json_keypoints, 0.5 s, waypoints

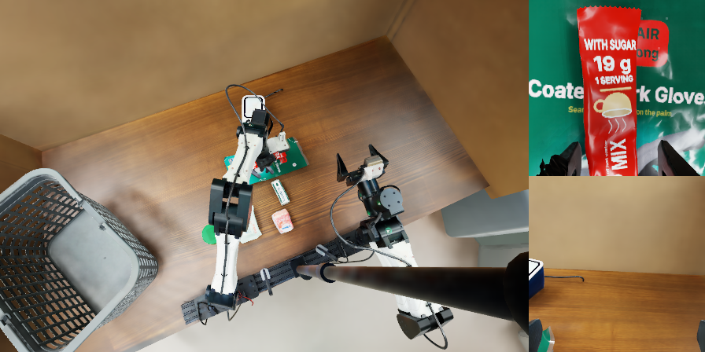R 244 -279 205, 99 -14 2, -14 -98 12, 101. L 393 -45 34, -1 -23 -97, -100 -3 2, 45. Camera 52 100 936, 30 -12 -95, -37 -93 0
{"right": {"points": [125.5, -262.1, 202.8, 252.8, -219.5, 197.9, 235.6, -338.5, 212.0]}, "left": {"points": [393.7, -17.4, 151.1, 360.4, -45.8, 34.8, 425.1, -44.0, 33.9]}}

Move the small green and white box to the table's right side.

{"right": {"points": [125.4, -262.1, 203.1, 252.8, -219.4, 198.4, 235.6, -338.4, 212.5]}, "left": {"points": [379.4, 17.9, 269.2, 362.5, -17.1, 151.1, 426.9, -9.6, 157.6]}}
